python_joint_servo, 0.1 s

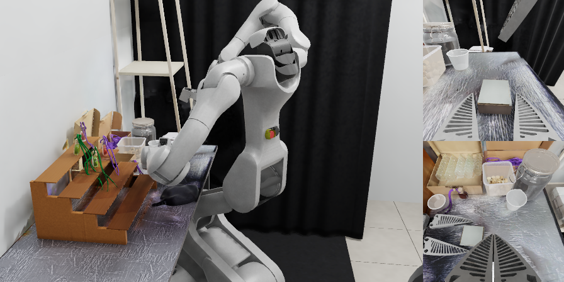R joints 47 -39 -149 -135 133 -9 -32, 207 -62 130, 40 25 -88, 54 -84 1, 0. L joints 99 54 20 -120 -31 17 -22, 178 24 22, 47 -75 -47, -85 -53 1, 81. Base. Camera -1224 1324 831, 63 -69 -34, -74 -67 0
right.servo_j([0.813, -0.683, -2.598, -2.351, 2.325, -0.154, -0.567])
right.gripper.move(0.000)
left.servo_j([1.732, 0.941, 0.357, -2.096, -0.535, 0.297, -0.390])
left.gripper.move(0.081)
base.move(0.000, 0.000, 0.000)

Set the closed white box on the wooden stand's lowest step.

right.servo_j([0.814, -0.683, -2.598, -2.351, 2.325, -0.154, -0.566])
left.gripper.move(0.076)
